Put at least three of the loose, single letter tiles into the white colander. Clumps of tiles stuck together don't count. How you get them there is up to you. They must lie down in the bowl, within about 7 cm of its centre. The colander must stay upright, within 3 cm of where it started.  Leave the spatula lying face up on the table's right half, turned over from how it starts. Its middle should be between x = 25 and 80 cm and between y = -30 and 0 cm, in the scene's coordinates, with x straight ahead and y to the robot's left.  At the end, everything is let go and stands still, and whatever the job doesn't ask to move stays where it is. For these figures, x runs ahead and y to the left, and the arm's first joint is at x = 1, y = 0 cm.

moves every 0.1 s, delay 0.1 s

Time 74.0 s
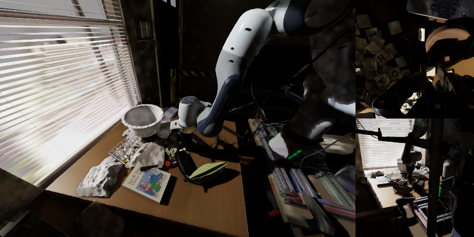C539 R515646357501600500572499431027e581488351

R500501499
R500502499
R500503499
R500504499
R499505499
R500500500
R500500500
hold
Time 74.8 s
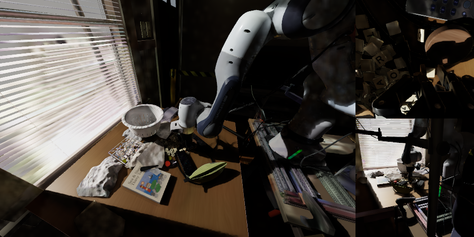C539 R516647357501600500572499431027e580488351

hold
R500499500500500500472
R500498500500500500472
R500499500500500500476
R501499500500500500483
R501499500500500500483
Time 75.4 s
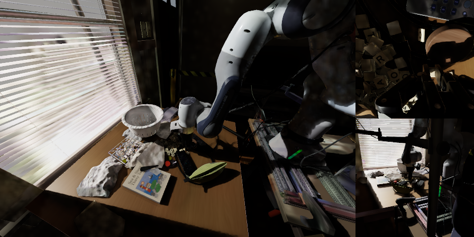C539 R516647357501600500572499431017e581488351

R501499500500500500483
R501476500500502500490
R501452500500504500490
R501430499500511501490
R504416497499519502490
R508411495498525503490
R512412494498527503490
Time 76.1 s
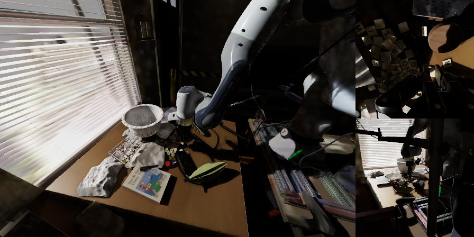C539 R512631359500600501565501424017e588479350

R507420497498528503490
R500428500498529503490
R485441508498529503490
R472452514498529503490
R462469517498526502490
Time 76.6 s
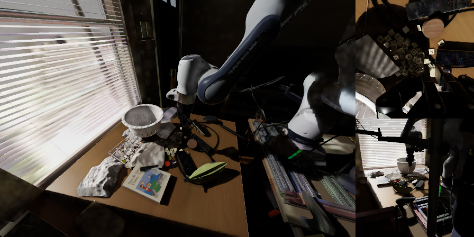C539 R509603362495600501538503407017e604466347

R457482518498522502490
R454492517498519501490
R464500509498514500490
R461505509498513500490
R458506511498513501490
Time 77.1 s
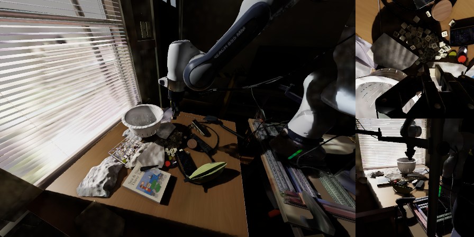C539 R497594370493600502516503401017e601468348

R453506515498514501490
R462505510498511501490
R460506511498512500490
R457506512498512501490
R452505515498514501490
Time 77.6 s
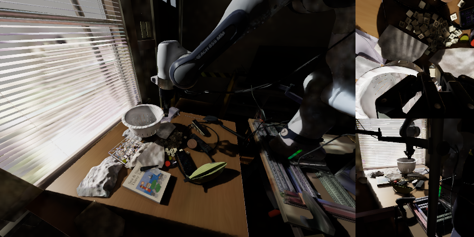C539 R485594377491600502504503400017e593474350

R460505511498511501490
R459509512498512501490
R457512513498513501490
R452514516498515501490
R460513511498512501490
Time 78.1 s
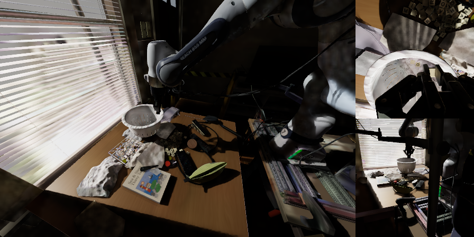C539 R473595384490599503490502400017e585483352

R461521510498512501490
R461528510498512501490
R459533512498513502490
R466528508498510502490
R471534506498507501490
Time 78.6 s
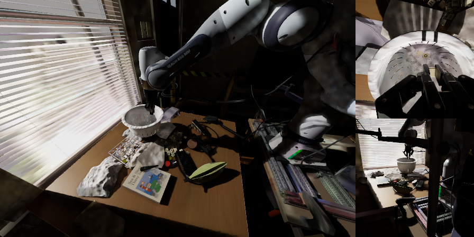C539 R461601390490599504478502402017e576495355

R474539503498505501490
R475544503498504501490
R479536501498503501490
R483539499498503501490
R485542497498503501490
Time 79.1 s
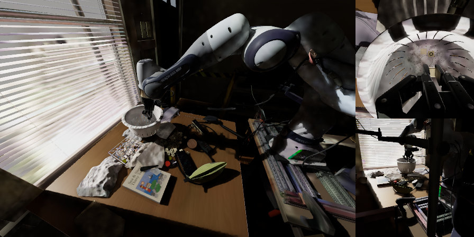C539 R456614394490599505475502403017e570509357

R487544495498502501490
R488537494498502502490
R488535494498502502490
R487530495498503503490
R487526495498503504490
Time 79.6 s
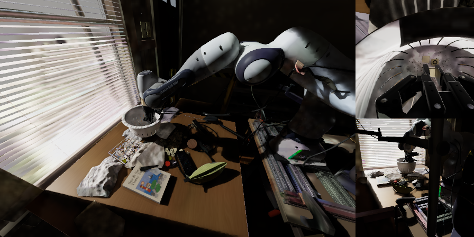C539 R456628394492600505475503403017e568519358

R487524495498503504490
R487521494498503504490
R487518494498502504490
R488516494498502504490
R488515494498502504490
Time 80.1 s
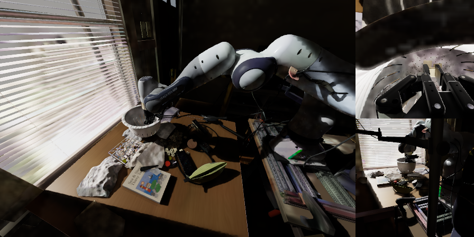C539 R455634394493600504475502403017e567525358

R488515494498502504490
R488515493498502504490
R489513493498502504490
R489510493498502504490
R489507494498503504490
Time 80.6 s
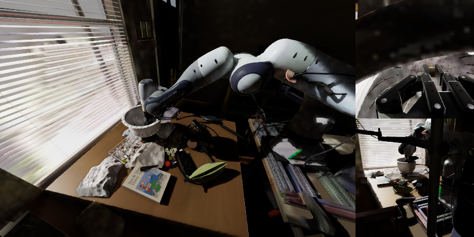C539 R455638394493600504475502403017e566528359

R489505494498503504490
R490505494498503504490
R491505493498502504490
R492506494499502503490
R495504496
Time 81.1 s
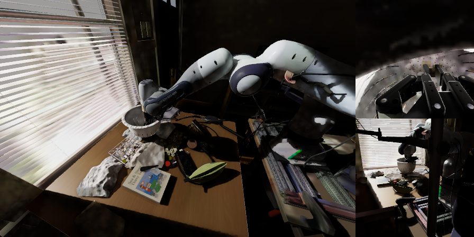C539 R454638393490599503474501403017e566529359

R497502498
hold
hold
hold
hold
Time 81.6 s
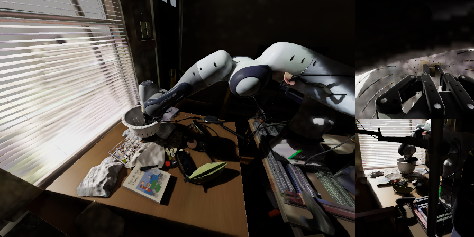C539 R452639393489599503473500404017e566531358

hold
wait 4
R502500501
R502500501
R502500501500500500540
R502500501500500500540
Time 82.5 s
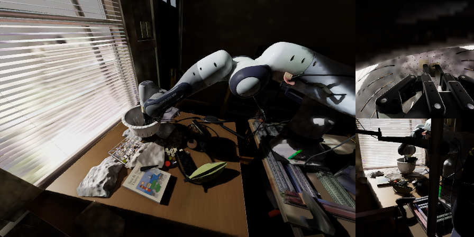C539 R452639392489599503473500404018e566531358

R502500500500500500540
R501500500500500500540
R501500499500500500536
R501500499500500500526
R501500499500500500517
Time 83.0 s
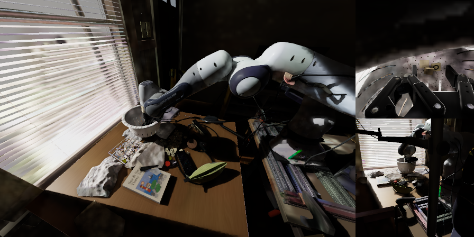C539 R452639393489599503473500404061e566531358

R501499500500500500507
hold
hold
hold
R501498500
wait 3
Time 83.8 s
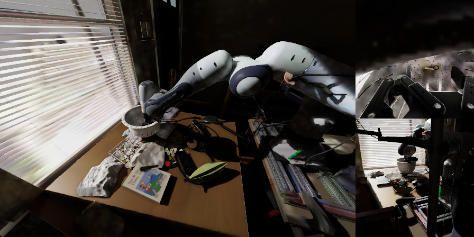C539 R452639393489599503473500404073e566530358

R500477499
R500454499
R501433499
R505421499
R517419500499500497500
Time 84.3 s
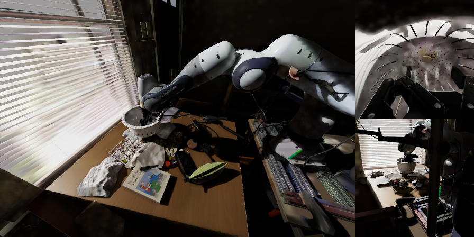C539 R450627393486599504472500404073e567522358

R526422501499499496500
R543433505494502497500
R555443508490504498500
R563463510487505499500
R564478511487504500500
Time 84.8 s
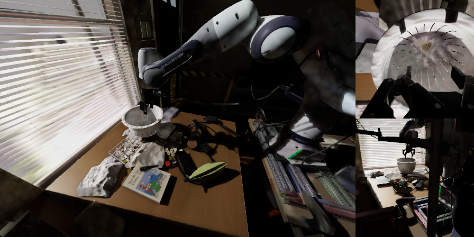C539 R457600396485599500468495406073e575500358

R561488508487504502500
R542495502491502502500
R538498501492501503500
R536498501492501504500
R540498504491502505500
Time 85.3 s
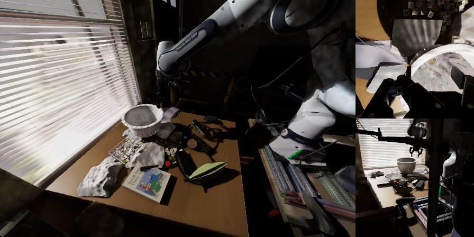C539 R477596401485598488460483410073e586485362

R531497505493501504500
R532496508493502504500
R533496508492503505500
R536497509491503506500
R527497507493502505500
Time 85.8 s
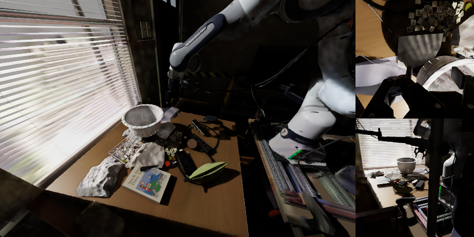C539 R492598404481596479454472416073e594478365

R528497509493502505500
R529497508492503506500
R533498510490503506500
R525497509493502505500
R526497510492502505500
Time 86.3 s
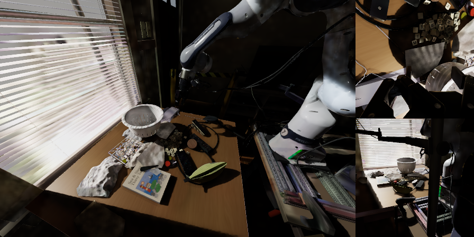C539 R507600409475592470449461423073e602474368

R527496508491502505500
R532497508489503506500
R524495506491501505500
R525495508490502506500
R526495508490502506500
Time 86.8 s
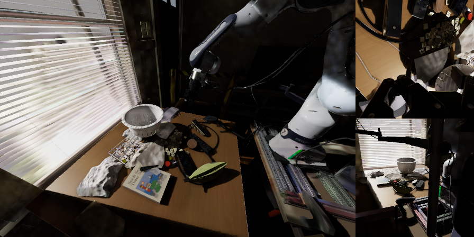C539 R521602413469588463445452432073e608471371

R530496510488503506500
R523495509491501506500
R524495511491502506500
R526495512490502506500
R531495513489503507500
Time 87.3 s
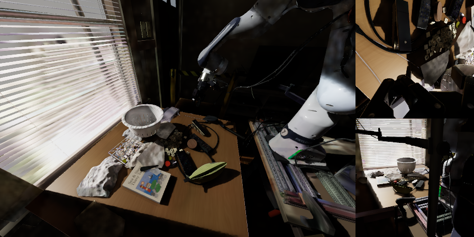C539 R534604416463582455442442443073e613471375

R522494512492502506500
R524495513491502506500
R525496513491503507500
R529498515489503507500
R522498515492502507500
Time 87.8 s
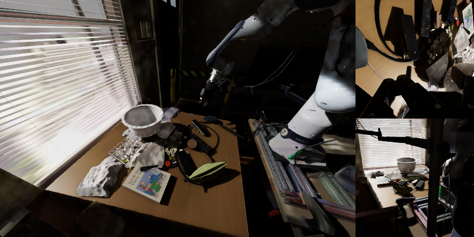C539 R548605419457574449440434454073e617471378

R523500517491502507500
R525501518490503507500
R529503519489504507500
R521503519492502506500
R523505521491503507500
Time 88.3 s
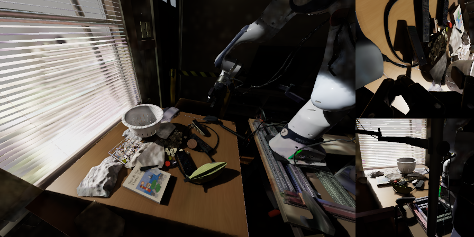C539 R562606422449566445440427468073e622472383

R524506522490503507500
R528508525488504508500
R520507524491503507500
R519516526491503507500
R518523525491503507500
